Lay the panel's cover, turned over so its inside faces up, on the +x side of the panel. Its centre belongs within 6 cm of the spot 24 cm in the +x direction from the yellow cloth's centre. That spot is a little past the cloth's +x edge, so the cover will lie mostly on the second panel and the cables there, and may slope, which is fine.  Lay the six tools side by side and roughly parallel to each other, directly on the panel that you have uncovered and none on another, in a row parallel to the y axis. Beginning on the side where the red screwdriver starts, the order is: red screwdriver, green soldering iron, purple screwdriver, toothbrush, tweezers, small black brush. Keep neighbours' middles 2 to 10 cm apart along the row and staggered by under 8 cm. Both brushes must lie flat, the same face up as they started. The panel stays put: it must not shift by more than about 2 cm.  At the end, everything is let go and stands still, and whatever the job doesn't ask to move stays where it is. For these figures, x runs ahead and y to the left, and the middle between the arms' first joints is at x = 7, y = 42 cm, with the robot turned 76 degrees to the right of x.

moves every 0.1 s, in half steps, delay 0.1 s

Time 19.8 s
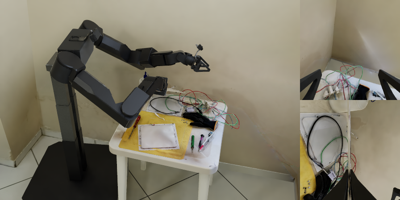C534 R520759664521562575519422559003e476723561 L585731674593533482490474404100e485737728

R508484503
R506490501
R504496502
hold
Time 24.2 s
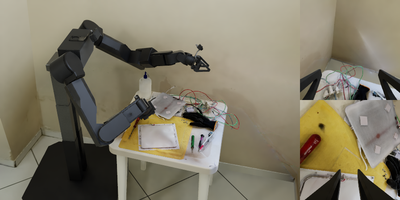C534 R500792642528580553583452528029e447753553 L585731674593533482490474404100e485737728

R444504506503526526506
R444502506503526526506
R446502507503524526500
R444506506503524526500
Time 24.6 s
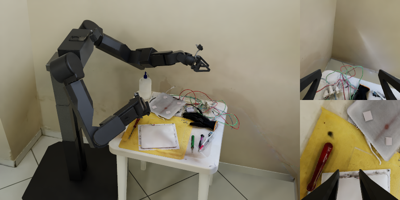C534 R493792641525585546594468509035e441759555 L585731674593533482490474404100e485737728

R446508507503526526500
R444512508505522526500
R451512509504518522500
R460512506504516518500
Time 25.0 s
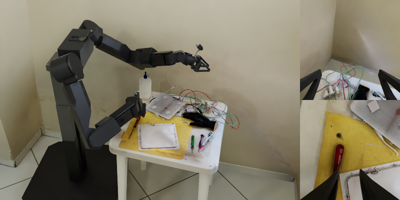C534 R486794640519589540598484490036e435763557 L585731674593533482490474404100e485737728

R469506509505506510500
R471504507505504510500e491498491
R472506505503508512500e495496488
R466512499499504512500
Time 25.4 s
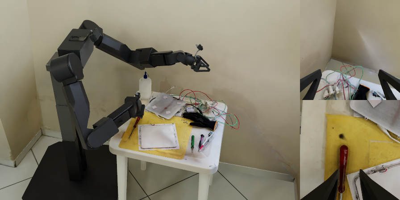C534 R483795641516590541598491480036e433765558 L585731674593533482490474404100e485737728

R471510495499508510500
R469512495499508512500
R466512499501504510500e494492482
R470508501503500508500e500488482
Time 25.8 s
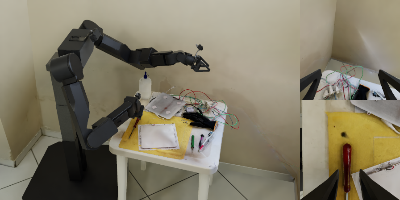C534 R481797641514591539596496473036e432765558 L585731674593533482490474404100e485737728

R475504494498494504500
R491496495
R494494497
R492496497
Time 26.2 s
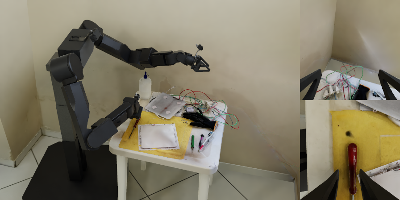C534 R479798642512591539596499474036e433764556 L585731674593533482490474404100e485737728

R493498495
R496500496
R496500498
hold
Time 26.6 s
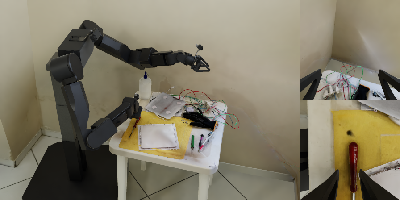C534 R478797641512591539597499474036e432764556 L585731674593533482490474404100e485737728

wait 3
R504510502
R510518501
R514522499
R516524494e518488496
R516522496e519488494
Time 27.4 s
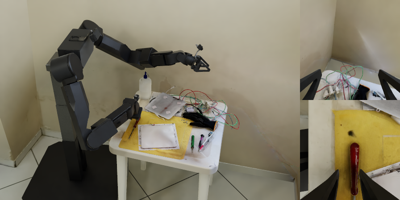C534 R478799642511591541597500475036e433763555 L585731674593533482490474404100e485737728

R515522488
R513524489
R511526491
R509522491
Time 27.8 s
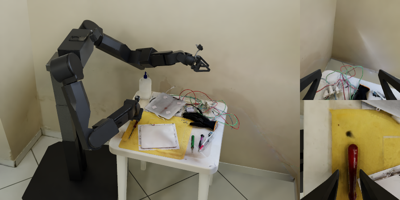C534 R480801642511591541597499475036e435762555 L585731674593533482490474404100e485737728

R507518491
R507512493e508494497
R507512493e508494497
R509510491
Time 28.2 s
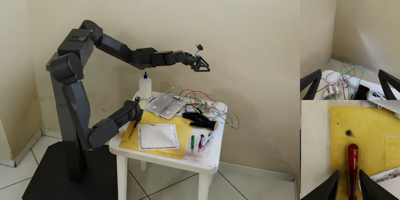C534 R480803642511591541597500476036e435762555 L585731674593533482490474404100e485737728

R511508493
R510506495
R506502497
R504500500
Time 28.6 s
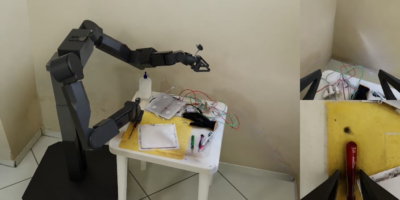C534 R480804641511591539597500475036e435761555 L585731674593533482490474404100e485737728

hold
hold
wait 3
R500498500500500500464
R500500500500500500464
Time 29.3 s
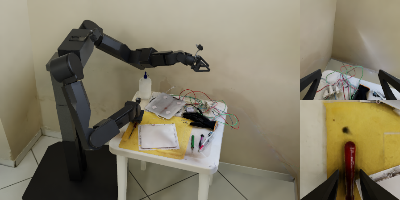C534 R481804641511591539597499475029e436761555 L585731674593533482490474404100e485737728

R500500500500500500478
R500500500500500500486
R500500500500500500486
R500500500500500500486
R500486500
R500474500
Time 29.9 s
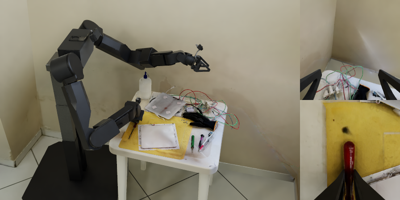C534 R481804641511591539597499475015e436761554 L585731674593533482490474404100e485736728

R504456496
R507442493506498497490
R527456467504496496490
R537476448504496498490e523450451
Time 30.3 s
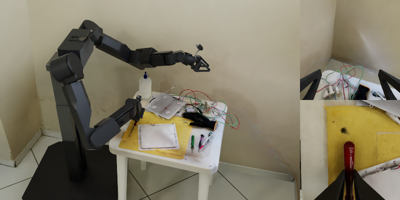C534 R482798639510592539597499475015e438759553 L585731674593533482490474404100e485736728

R544492433500498500490e521444450
R527504447
R516510462
R513508469502496504490
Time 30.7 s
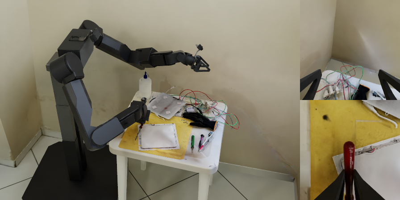C534 R490795629512591539597497477015e441750545 L585731674593533482490474404100e485736728

R524506457
R526502455
R514502475500500502490
R507508487
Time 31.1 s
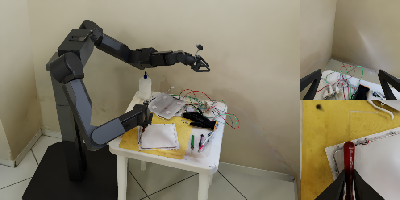C534 R493797622510592539598498479015e442748543 L585731674593533482490474404100e485736728

R503514494
R501518494
R500518496
R496514498
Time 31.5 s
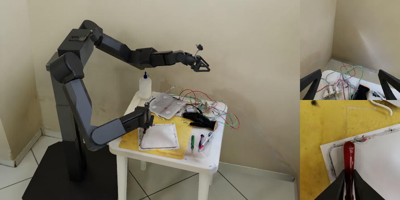C534 R495799621511591539598498479015e442747542 L585731674593533482490474404100e485736728

R492516501
R492518503
R490518503
R488518505
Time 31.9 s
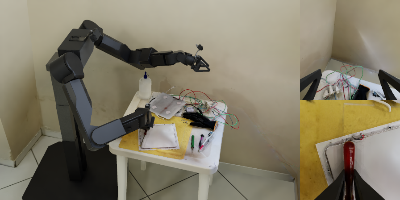C534 R496800620512591539598497478015e442747542 L585731674593533482490474404100e485736728

R487514507
R485512508
R485512510
R485510510
R485510510
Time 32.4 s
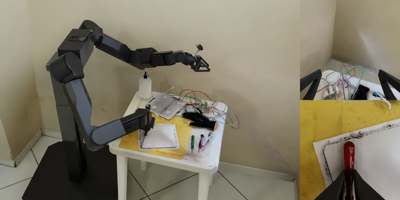C534 R496801620512591539598497478015e442747542 L585731674593533482490474404100e485736728

R489506507
R494502505
hold
hold
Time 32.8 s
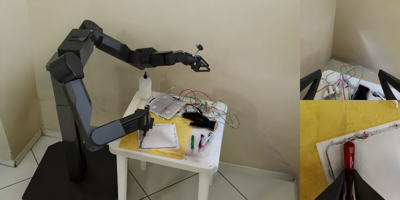C534 R495802620510591539598498479015e441748543 L585731674593533482490474404100e485736728

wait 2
R500498500500500500518
R500498500500500500518
R500486498500500500515
R502476496
R505456493
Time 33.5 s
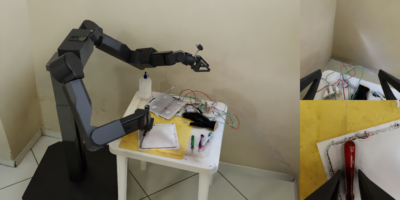C534 R494802621509592539598499479031e441748543 L585731674593533482490474404100e485736728

R511440491
R548448477497500492500
R579460466493500489500
R581476462489504491500
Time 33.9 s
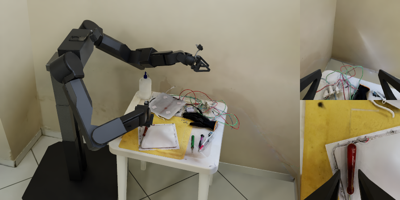C534 R495795620508592539598499482031e444746542 L585731674593533482490474404100e485736728

R579488468489504493506
R578494474491500495506
R587494469489500493500
R591494463487502493500
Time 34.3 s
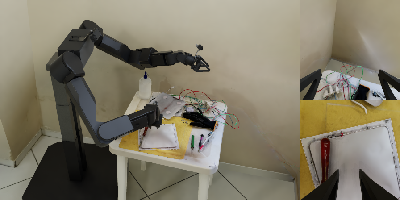C534 R508794616511594534598495483035e451741544 L585731674593533482490474404100e485736728

R589494463487504495500
R587496463487502495500
R585494463487502495506
R587494463487504495506
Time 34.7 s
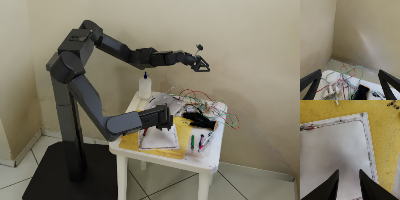C534 R523794611513595528599491486036e461736549 L585731674593533482490474404100e485736728

R585494463487502493500
R583496463489502495500
R583496462490504497500
R579496462490506497500
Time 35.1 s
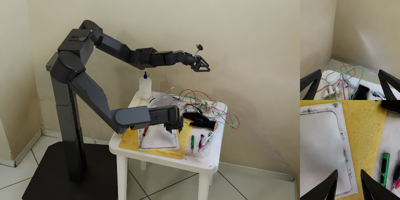C534 R537795606516596522598487488040e470730556 L585731674593533482490474404100e485736728

R555494470492506497500
R543496471494504499500
R539502472
R544496473494504499500
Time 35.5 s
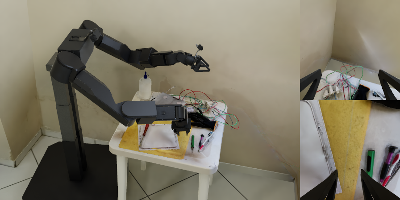C534 R546797603517597520598485488040e477724563 L585731674593533482490474404100e485736728

R540488476494504497500
R532488479494504499500
R526492479494502499500
R526492481496502498500
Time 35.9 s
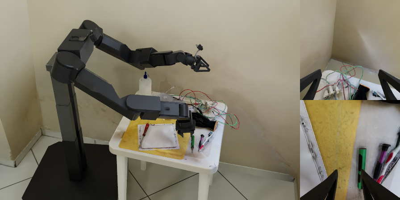C534 R551797601517597518598485488040e481719569 L585731674593533482490474404100e485736728

R526488481496502496500
R526488479494504497500
R526488479496504496500
R520486484
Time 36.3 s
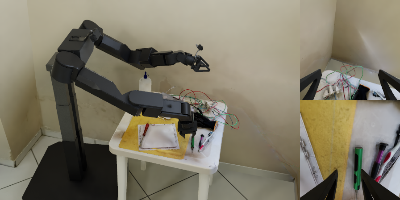C534 R554798600517597517598485489040e484716574 L585731674593533482490474404100e485736728

R517484484
R513484487
R513484487
R513482489
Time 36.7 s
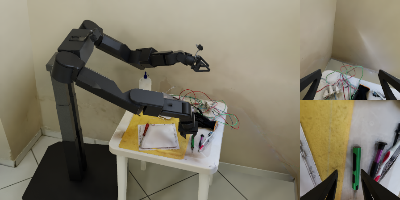C534 R554799600517597517598485488040e485715576 L585731674593533482490474404100e485736728

R513482491
R513484491
R507490493
R501498492
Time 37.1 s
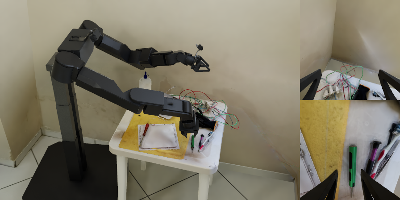C534 R556796599518597516598484488040e485714576 L585731674593533482490474404100e485736728

hold
hold
hold
R501512494
R503520488500500498500
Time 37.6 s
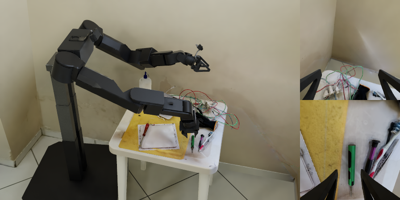C534 R556796599519597517598483488040e485714576 L585731674593533482490474404100e485736728

R502522478494502499500
R502518498498500498500
R500520502496500498500
R501522506496500498500
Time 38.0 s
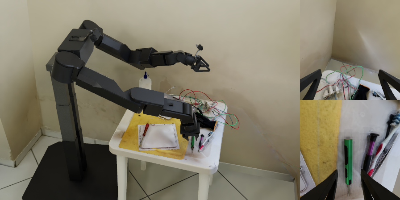C534 R558798596522596516597480486040e486714577 L585731674593533482490474404100e485736728

R497524508
R495526507498500500500
R492524505e496516504
R488524505
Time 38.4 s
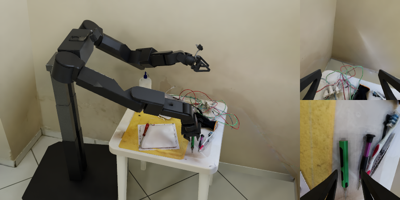C534 R560800595525596514596477487040e486714579 L585731674593533482490474404100e485736728

R487522515
R489516515
R489514513
R491516513
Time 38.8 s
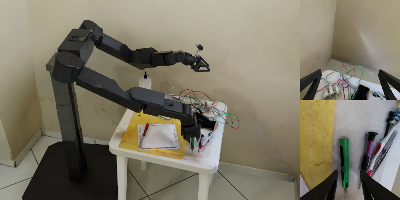C534 R560801595525596513596477486040e486715579 L585731674593533482490474404100e485736728

R491514513
R491514507e498508498
R494508503
R499502508
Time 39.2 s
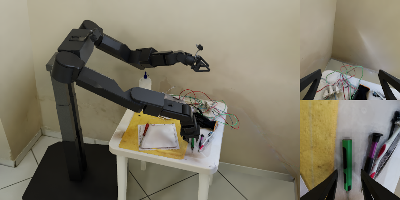C534 R559803595524596513597478487040e486716580 L585731674593533482490474404100e485736728

R501498506
hold
hold
hold
R502500500500500498480e495506490
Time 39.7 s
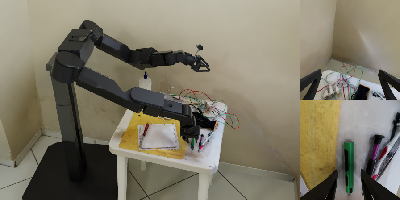C534 R558803596523596514597479486040e486717580 L585731674593533482490474404100e485736728

R504502498500500496480e495506490
R500508504502500496489
R497512494
R497512486
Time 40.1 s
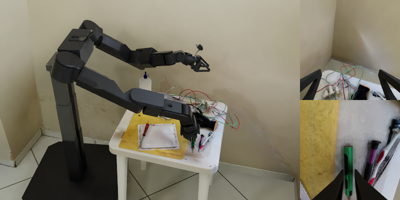C534 R559803599525595516596477486019e485717580 L585731674593533482490474404100e485736728

R500510482
R500508482494502499481
R500504484494502499481e497502494
R498502496498500500485
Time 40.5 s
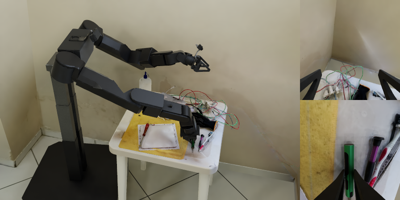C534 R559804597526595514596476486016e485718580 L585731674593533482490474404100e485736728

R497504490498500500485
R499504488498500500485
R497492488
R499478488
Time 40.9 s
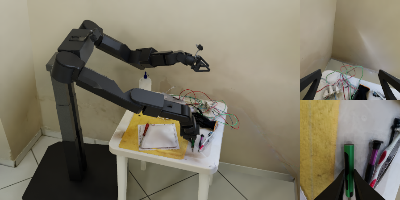C534 R559804598526596514596476487016e485718579 L585731674593533482490474404100e485736728

R502464500
R503456510
R479460528506498499490
R453468535506500499490
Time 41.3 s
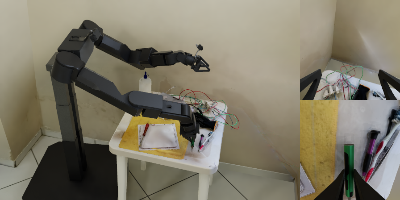C534 R558799595524596510596477486016e483719573 L585731674593533482490474404100e485736728

R459488530508496499490
R453498535508496501490
R449486537
R444480544510498497490e446560463
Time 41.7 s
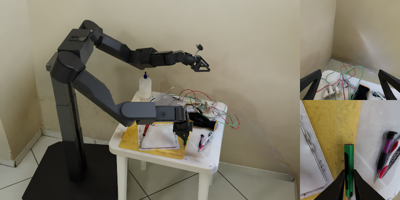C534 R548798598522597510597480484016e474727562 L585731674593533482490474404100e485736728

R431494535508498503490e445562471
R432494539508500503490
R440486538506500499490
R439482534506500499490
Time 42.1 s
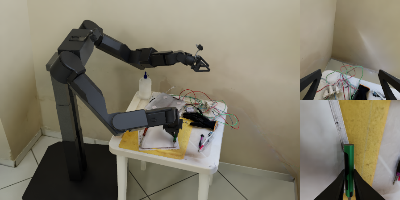C534 R534798604519598511597484483016e464739556 L585731674593533482490474404100e485736728

R437484533506500501490
R437488533506498501490
R435490533506498501490
R433490531506500501490
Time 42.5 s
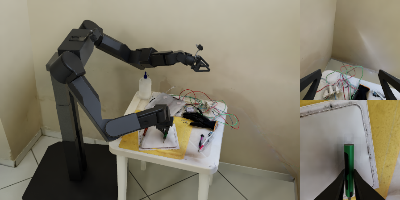C534 R521797609516598513597486481016e456745553 L585731674593533482490474404100e485736728

R435490529e471506475
R441492528504500502490e479496476
R448494521
R456496525504498502490
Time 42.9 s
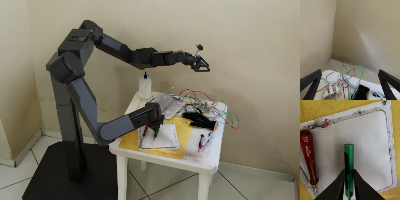C534 R509797613515598513597488478016e450747549 L585731674593533482490474404100e485736728

R458502522e495492486
R475500511e506478483
R490504501
R510496503
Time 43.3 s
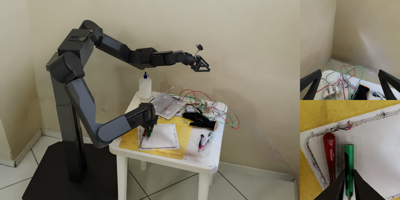C534 R501800616512598514597491479016e448747547 L585731674593533482490474404100e485736728

R513498505
R510504501e520480496
R508508501e520478496
R511508491
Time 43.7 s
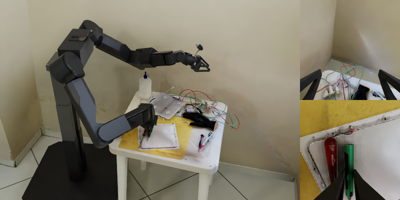C534 R500801618513598517597491479016e449746547 L585731674593533482490474404100e485736728

R515504492
R513506491
R513506491
R511504491e514486499
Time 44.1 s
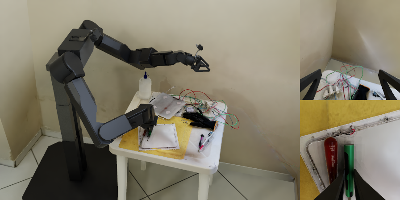C534 R501802618514598517597490480016e450745547 L585731674593533482490474404100e485736728

R511504491e514486499
R509504489
R507504489
R507504489
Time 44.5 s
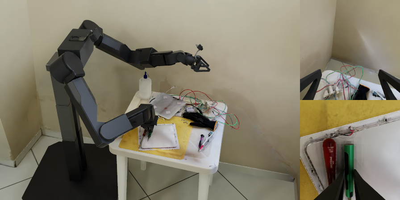C534 R502802618514598517597489480016e451744547 L585731674593533482490474404100e485736728

R505504491
R503502492
R501504494
R499504494
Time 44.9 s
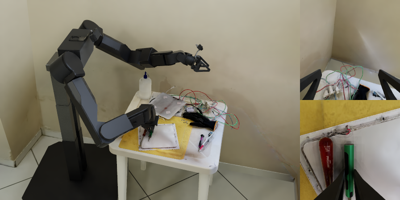C534 R502802617514598516597489479016e451744547 L585731674593533482490474404100e485736728

R499504494
R500502496
R500502496
R500502496
R500502496
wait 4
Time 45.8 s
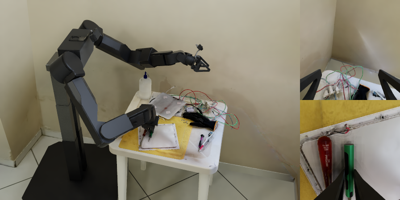C534 R503802617514598516597489479016e451743546 L585731674593533482490474404100e485736728

R500500500500500502514
R498500500500500502508
R500488498500500500506
R503466508
R505448508
